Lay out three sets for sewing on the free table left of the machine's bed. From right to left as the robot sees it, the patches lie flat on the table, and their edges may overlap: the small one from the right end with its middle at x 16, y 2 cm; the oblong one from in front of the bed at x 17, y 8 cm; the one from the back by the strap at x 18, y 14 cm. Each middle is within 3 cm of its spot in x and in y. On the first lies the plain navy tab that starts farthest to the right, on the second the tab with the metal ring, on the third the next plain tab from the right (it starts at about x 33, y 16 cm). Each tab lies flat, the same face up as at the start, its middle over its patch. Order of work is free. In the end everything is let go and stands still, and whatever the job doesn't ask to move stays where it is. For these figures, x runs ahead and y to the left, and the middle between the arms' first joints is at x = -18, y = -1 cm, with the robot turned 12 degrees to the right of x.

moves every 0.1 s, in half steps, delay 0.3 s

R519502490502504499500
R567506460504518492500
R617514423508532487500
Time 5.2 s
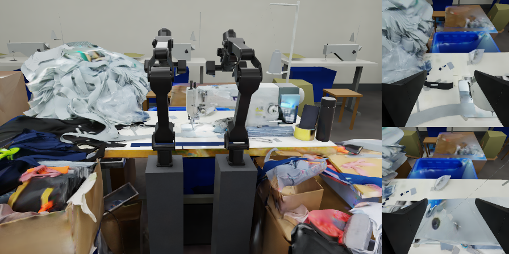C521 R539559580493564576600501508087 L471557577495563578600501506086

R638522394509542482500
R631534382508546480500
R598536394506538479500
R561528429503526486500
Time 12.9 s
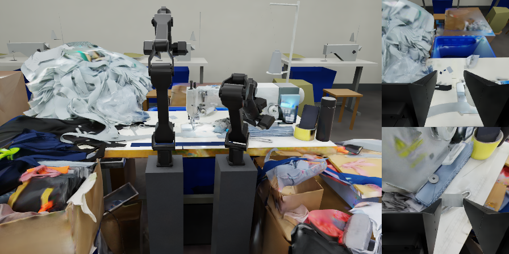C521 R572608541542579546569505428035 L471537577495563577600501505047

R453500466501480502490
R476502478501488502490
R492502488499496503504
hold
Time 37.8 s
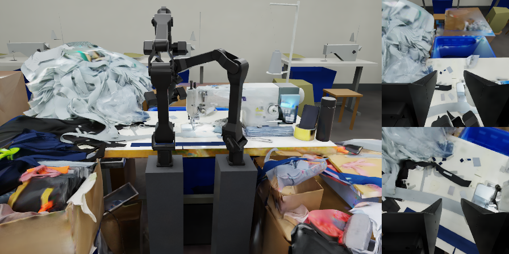C521 R470585548470580552584496555034 L471537577495563577600501505047

R569440423521458498500
R572450428522460500500
R572462435522464500500
R567474441520468501500
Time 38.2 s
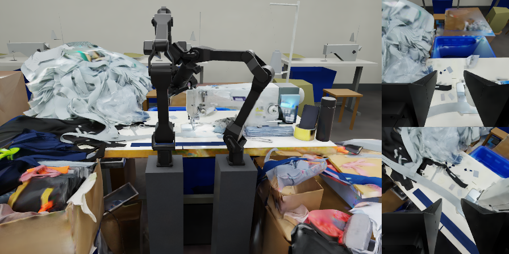C521 R484568530453572550561486578034 L471537577495563577600501505047

R561484450517470501500
R554492459516474499500
R546496472514480500500
R532498479510486501500
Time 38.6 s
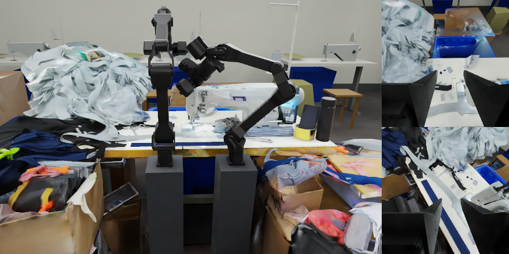C521 R496563519442566548545477586034 L471537577495563577600501505047

R519500490506492501500
R507500496
hold
hold
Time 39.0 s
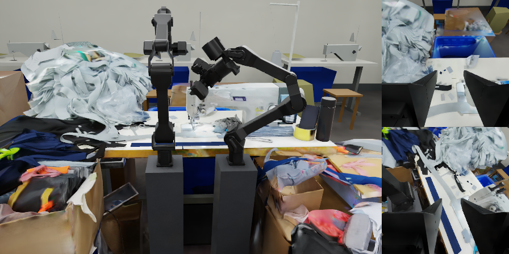C521 R503561514435561546536471589034 L471537577495563577600501505047

hold
hold
hold
L499506506
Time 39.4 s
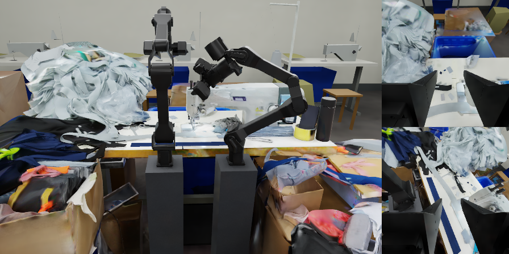C521 R503561514435561546535470589034 L471537577495563577600501505047

L498520526495496496500
L498542552487490492500
L498566576481484489500
L500588591478480488500
L501612600475478488500
L503632602473476489500
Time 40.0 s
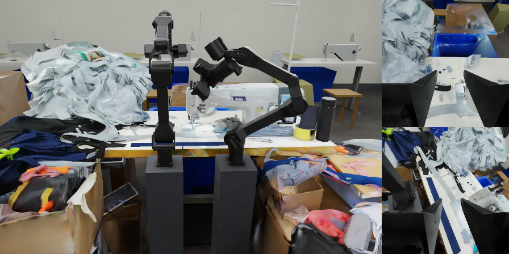C521 R503561514435561546535470589034 L471545586494569572599497511047

L508648598473474489500
L510658587473472492500
L513662573474472493500
L510660555475474495500
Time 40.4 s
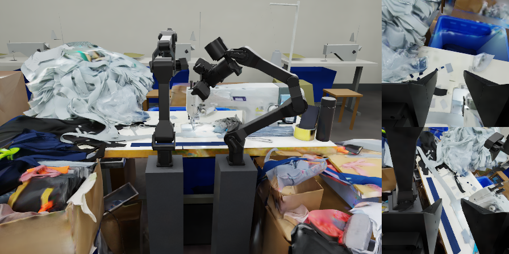C521 R503561514435561546535470589034 L472576608488583554595493531047

L509646542479478497500
L507626529483482499500
L508594519488486501500
L504556509494490502500
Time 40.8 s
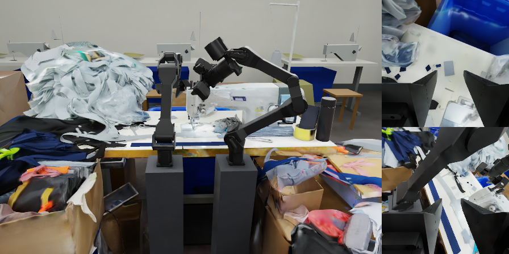C521 R503561514435561546535470589034 L473605617484591538589497546047

L502522503
hold
L499496503
hold
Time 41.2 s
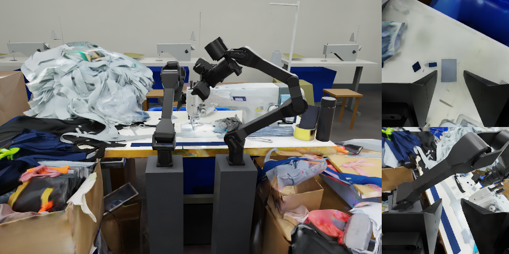C521 R503561514435561546535470589034 L474618619480593531585500552047

hold
hold
hold
L497512499
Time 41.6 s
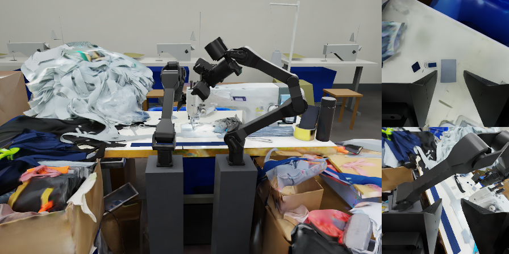C521 R503561514435561546535470589034 L474618619480593532585500552047

L496522501
L494528499
L497520499
L498518501
L499516503
L500518500
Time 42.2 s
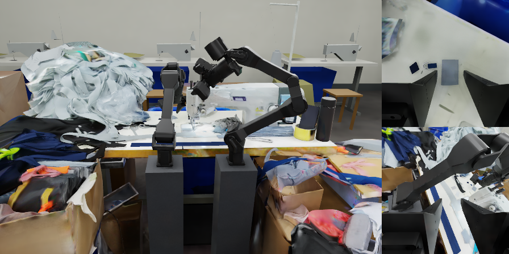C521 R503561514435561546535470589034 L473622619480593532585500553047

L501518494
L499512496
L501506497
L501504497499500498477
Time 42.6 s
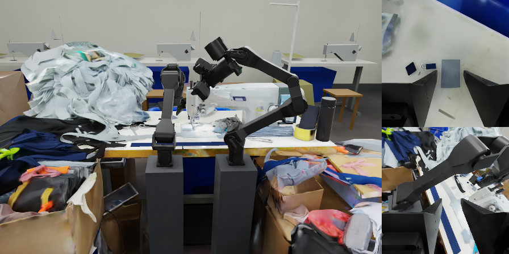C521 R503561514435561546535470589034 L473626619480593532585500553047

L502502499499500498477
L502502499500500500490
L500500500500502500492
L500492500500500500492
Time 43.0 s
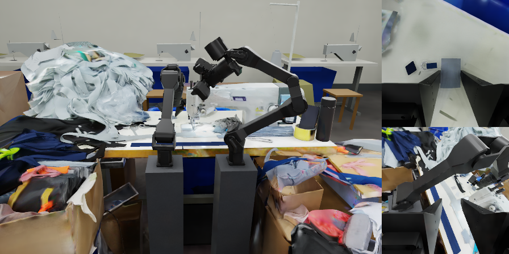C521 R503561514435561546535470589034 L473626619480593532585500553033

L501480502499500498492
L499472498507504500490
L497470495517506501490
L496472491523508502490
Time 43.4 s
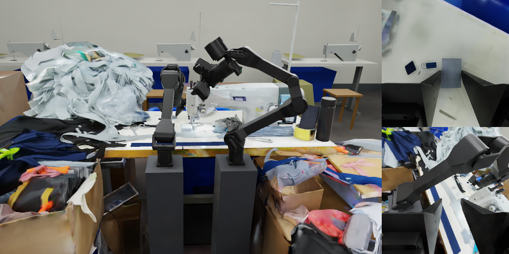C521 R503561514435561546535470589034 L473624619481593531585500552033

L497478495517506501490
L499490498507502500490
hold
hold
